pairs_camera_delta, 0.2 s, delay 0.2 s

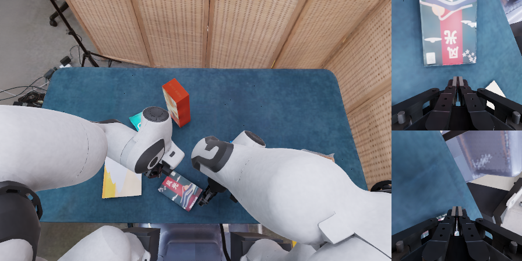R 24 258 768, -44 73 53, -42 36 -83, 1. L -143 163 805, -12 63 77, -53 61 -59, 1. Camera 862, 1 -38 -93

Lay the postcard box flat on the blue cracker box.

R: position x=-2 y=+9 z=+31 rotation rx=+0.0 ry=+0.3 rz=-1.1 grip=-1 | L: position x=+6 y=+15 z=+28 rotation rx=-0.5 ry=+0.0 rz=-1.8 grip=-1
